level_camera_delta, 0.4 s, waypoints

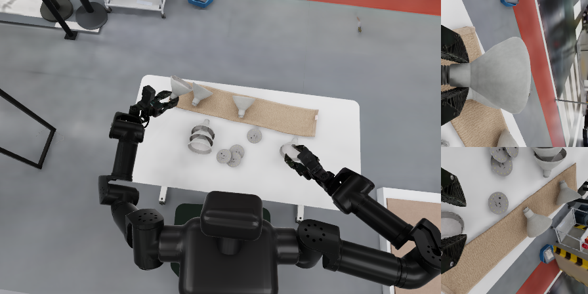R 316 1143 358, -31 67 68, 75 -27 60, 41. L -207 1205 654, 58 49 65, 75 -1 -66, 33. Camera 1354, 1 95 31, 100 -1 0

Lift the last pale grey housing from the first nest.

R594573485509538512499 L483593529488490511467
